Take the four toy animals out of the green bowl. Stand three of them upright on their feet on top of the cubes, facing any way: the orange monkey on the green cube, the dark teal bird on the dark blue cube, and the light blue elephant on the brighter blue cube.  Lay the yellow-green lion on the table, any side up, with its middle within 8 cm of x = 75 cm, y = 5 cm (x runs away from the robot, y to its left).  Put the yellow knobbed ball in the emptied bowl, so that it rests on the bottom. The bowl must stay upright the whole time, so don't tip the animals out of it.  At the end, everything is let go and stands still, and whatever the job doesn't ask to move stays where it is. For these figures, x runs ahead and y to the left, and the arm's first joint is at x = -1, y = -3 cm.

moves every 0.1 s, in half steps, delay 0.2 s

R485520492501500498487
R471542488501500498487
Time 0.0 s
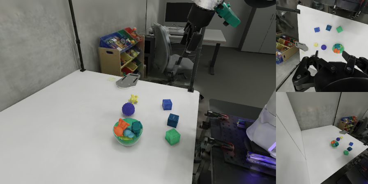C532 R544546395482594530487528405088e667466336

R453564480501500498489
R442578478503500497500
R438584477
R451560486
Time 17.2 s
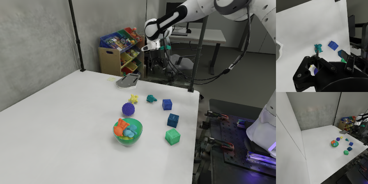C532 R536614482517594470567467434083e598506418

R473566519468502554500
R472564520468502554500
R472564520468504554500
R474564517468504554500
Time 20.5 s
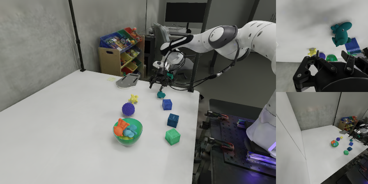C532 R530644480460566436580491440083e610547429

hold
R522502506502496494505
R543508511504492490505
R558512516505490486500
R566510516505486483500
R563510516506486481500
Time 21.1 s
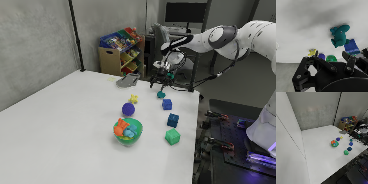C532 R533645482462568437580490441088e610547429

R558510513506484481500
R549510511506484481500
R542510510507484480500
R524528491505488486500
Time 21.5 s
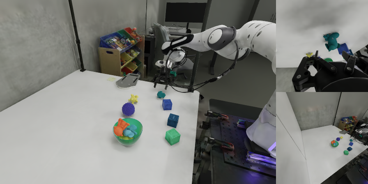C532 R541644485471572437582485445088e609548429

R511544478504492490500
R507550471501496493500
R506552468
R508546470
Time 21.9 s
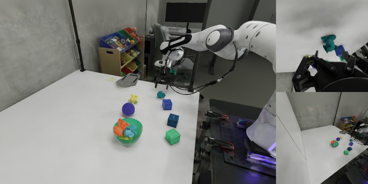C532 R542647484476575438584483448088e607548428

R508538473
R510528477
R512522481
R512518481
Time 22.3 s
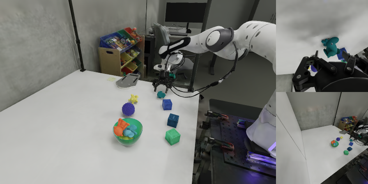C532 R541652481477575438583482448088e607548428

R512518481
R513514482e500480503
R513512482e500480503
R510510482
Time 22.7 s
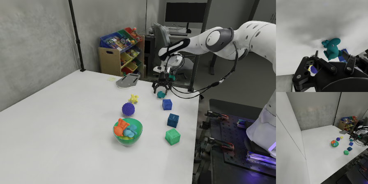C532 R540655479477575438583482448088e607548428

R506504484
R505502486
R503500487
R505498488
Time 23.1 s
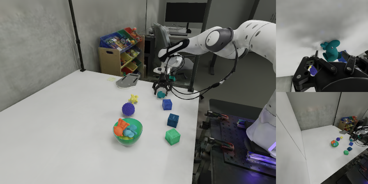C532 R541656478478575438584482448088e607547428

R505498488
R505500488
R503500487
R504500490
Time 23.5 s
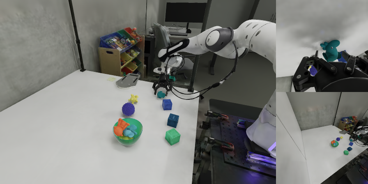C532 R541656478478576438584482448088e607547428

R502498494
hold
hold
hold
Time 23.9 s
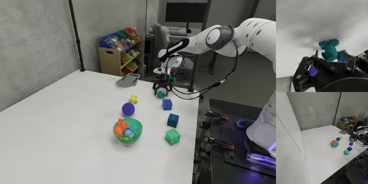C532 R542656477479575438584481449088e607545429

hold
R497502500
R496502499
R496502499
R497502500
R496500502
R496500502
R497500500499500502460
R497502500500500500460
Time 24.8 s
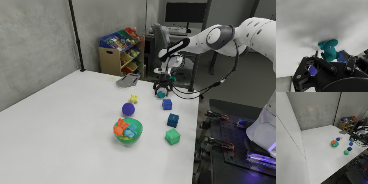C532 R542656477479575438584481449088e608545429

R497502500500500500460
R499502502500500500460
R499502502500500500460
R499504502500500500460
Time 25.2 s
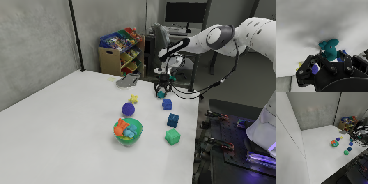C532 R542656477479575438584481449059e608545429

R499502502500500500460
R499502502500500500460
R499476502500500500460
R499448502
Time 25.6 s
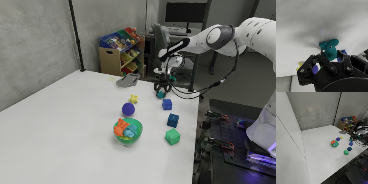C532 R542656477479575438584481449057e608544429

R496418502500504500490
R496394502498508499490
R484410497497526497490
R473436495495540496490
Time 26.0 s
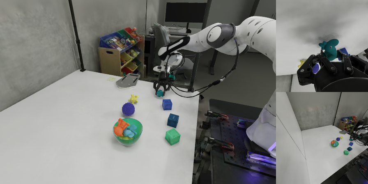C532 R539650479477575439584484448057e608541429

R465466491497550495490
R461486487497554495490
R459492486495556493490
R458492487495556493490
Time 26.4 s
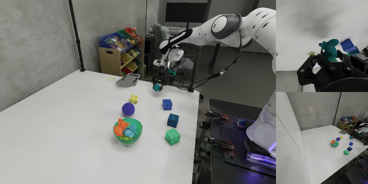C532 R532643482463575445571484431057e611532430

R458488490495556493490
R458486490497558495490
R460484491497558495490
R461484490497558495490
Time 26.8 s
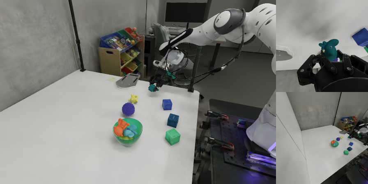C532 R523644483449575457548484414057e612527429

R464484490495556493490
R464486490495556493490
R465498491495556493490
R466512494497556495490
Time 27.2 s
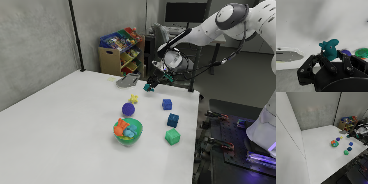C532 R513644485438574473521483404057e611524429

R482510490497540495490
R492522488497526495490
R501528490497518495490
R504532495498516496490
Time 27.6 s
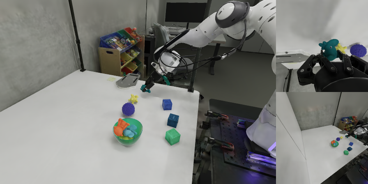C532 R508646485435574487499482402057e610523428

R503534497498514496490
R498530496500510497490
R495522496498508499490
R496518499498506499490
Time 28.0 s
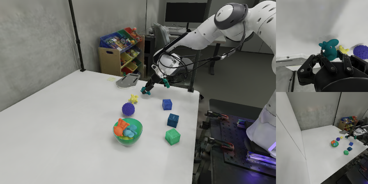C532 R509650485435575490494482402057e609525428

R496516502
R495516506
R495516506
R495516506
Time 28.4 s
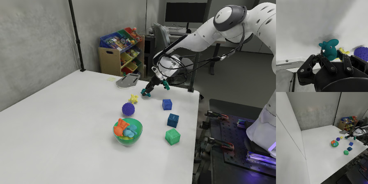C532 R509653484435575490493481402057e609527429

R493512505
R492508506
R492504506
R495502506
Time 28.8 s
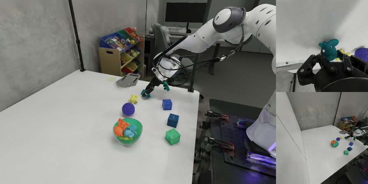C532 R509655484435575490492480402057e609528429

R495502506
R496502505
R495502503
R496502502
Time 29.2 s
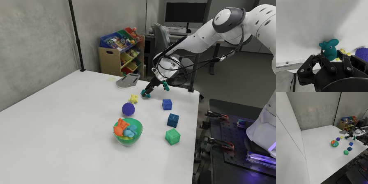C532 R509655484435575490492480402057e608529429

hold
hold
R503502503
R504502501
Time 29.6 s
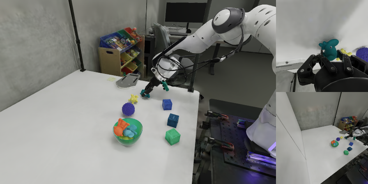C532 R508655484435575491491481402057e608529429

R504502501
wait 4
R501500498500500500531
R501500498500500500531
R500500497500500500531
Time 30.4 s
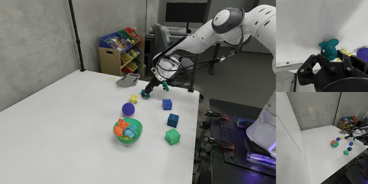C532 R508656485435576492491481402057e608529429

R500500497500500500524
R508478499500500500515
R516458500500500500505
R529426504502494501495
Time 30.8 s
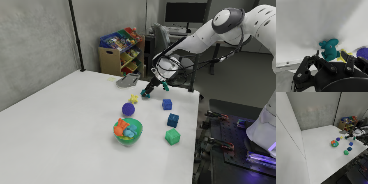C532 R508656485435575492490481402088e608528429

R543396506502490504495
R558376503502476510495
R569364500501464514500
R578392499501456517500
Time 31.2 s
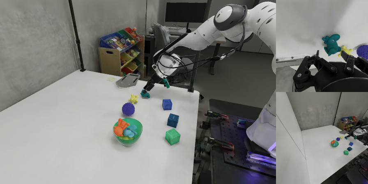C532 R511646489434575492492483402083e611523428

R582426500503452518500
R571480496503454518500
R552518495504460517500
R532536497504466514500
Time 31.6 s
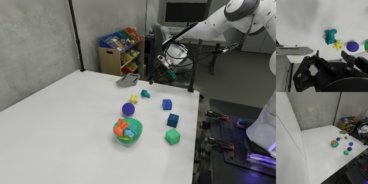C532 R522633492430569480512484402083e620518429

R518544500504472514500
R507534501502478510500
R502526501503482508500
R498520499503484505500
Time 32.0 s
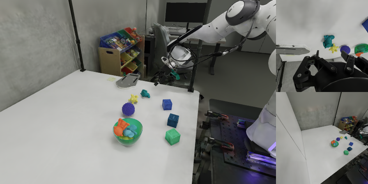C532 R526638492429565472524485404083e624523431

R493516496503486505500
R490516494503486505500
R490516494503486505500
R491516492502486504500
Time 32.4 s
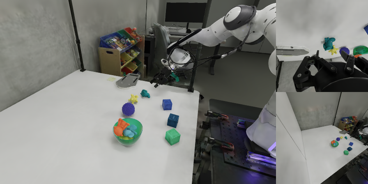C532 R525641492429564470528487405083e623528432

R494514495502486504500
R498510496502488504500
R501506498503490503500
R504502498503490503500
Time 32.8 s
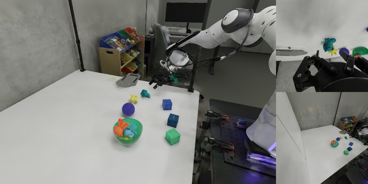C532 R524643491429563468530487406083e622530432

R505500497502490501500
R504498495502492501500
R504498495502492501500
R503500497502494501500
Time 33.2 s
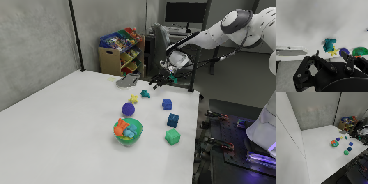C532 R523644492429563468531487406083e622531432

hold
hold
hold
hold
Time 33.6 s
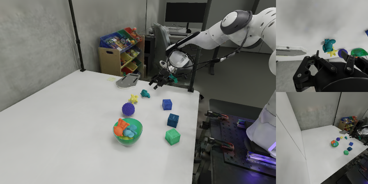C532 R524644491430563466534488407083e622532432

hold
R503496500
hold
hold
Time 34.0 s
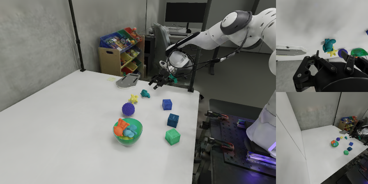C532 R524644491430563466534488407083e622532432

hold
R501500496
R501500496
R481516488504498498500
R462532480510498498500
R449546473510498498500
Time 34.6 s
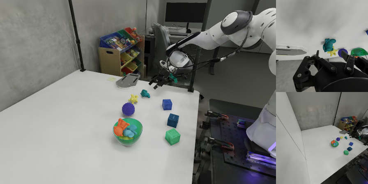C532 R524643491430562466535489407083e621533432

R445552475508500497500
R454546483507502495500
R463540494505504497500
R469532505505504497500
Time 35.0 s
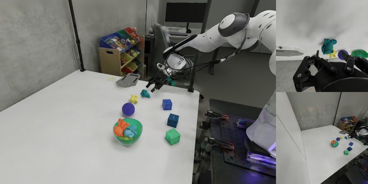C532 R517649486430563466537490408083e619535432

R475526510507504498500
R478522513507504498500
R480522514505504497500
R479522511504504498500
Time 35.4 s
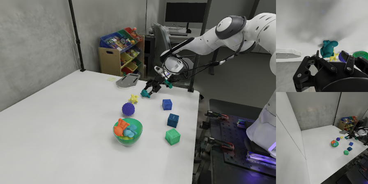C532 R514652484431563466537491408083e616538431

R479522511504504498500
R481520513504504498500
R481518513505504497500
R481518513505504497500
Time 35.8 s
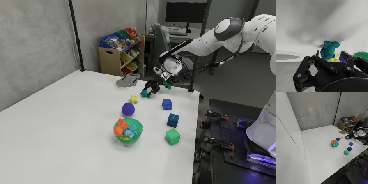C532 R512654483430563466537491408083e615540431

R484514512505504497500
R488512514505504497500
R490512515505504497500
R491510516505504497500
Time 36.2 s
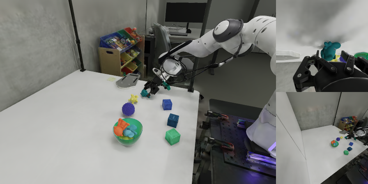C532 R511655483430563466537491408083e614541431

R492510515505506497500
R492510515504504498500
R494508510
R493506508
R498504506
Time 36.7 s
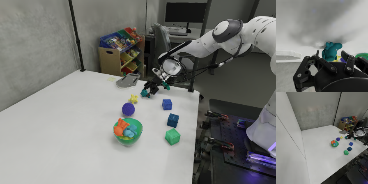C532 R510656484430564467536492407083e613542431

R500502503
hold
hold
hold
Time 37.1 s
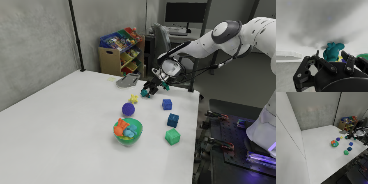C532 R509656485430564468536493407083e612543430

hold
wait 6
R501498498498500499460
R501498498498500499460
R500498497500500500460
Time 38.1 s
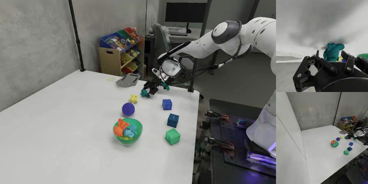C532 R510656485430564468535493407080e613543430

R500498497500500500460
R500498497500500500460
R500498497500500500460
R500498497500500500460
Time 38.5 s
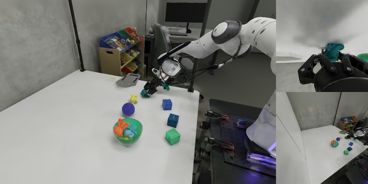C532 R510656485430564468535492407045e612543430

R500500497500500500460
R501474498501500498460
R501448498501500498460
R504418495500500497490
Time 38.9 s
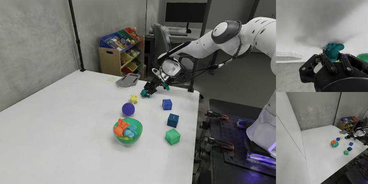C532 R509656485430564468535492407043e613541430

R507396492500502494490
R521408470495508482490
R535428451490512469490
R545456433489516458490
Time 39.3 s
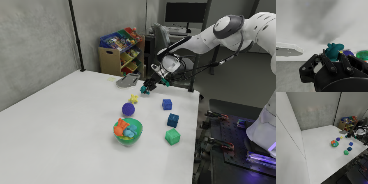C532 R508647486431566469535492407043e612535430

R552474426487516451490
R552480423490518448490
R553480424490518448490
R553480424491518447490
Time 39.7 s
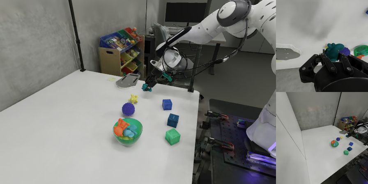C532 R513641477444577468524478405043e610518427

R555480426491516447490
R556480427489516445490
R556480424488514447490
R555480423487514446490
